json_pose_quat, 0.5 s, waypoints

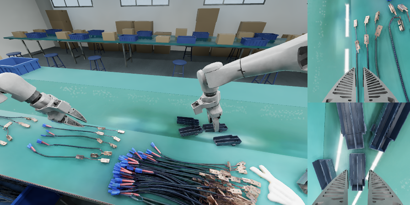R 389 -323 29, 3 -34 -94, 100 9 0, 58. L 376 420 65, 28 -37 -89, -90 23 -37, 21. Base. Camera -115 23 564, 81 0 -59, 0 -100 -1
{"right": {"position": [0.389, -0.323, 0.029], "rotation": [0.128, 0.666, 0.726, -0.118], "gripper": 0.058}, "left": {"position": [0.376, 0.420, 0.065], "rotation": [0.003, -0.575, 0.783, -0.237], "gripper": 0.021}, "base": [0.000, 0.000, 0.000]}

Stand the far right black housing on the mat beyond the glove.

{"right": {"position": [0.386, -0.323, 0.029], "rotation": [0.126, 0.664, 0.728, -0.117], "gripper": 0.040}}
